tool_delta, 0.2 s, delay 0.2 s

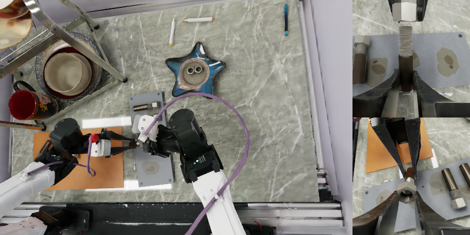R -176 579 -13, -95 31 4, 10 20 97, 26. L -237 638 -19, 96 28 1, 3 -6 -100, 20. Camera 707, -14 98 10, 99 14 0

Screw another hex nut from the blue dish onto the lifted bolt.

R490503504500498503474 L500500500500500500480
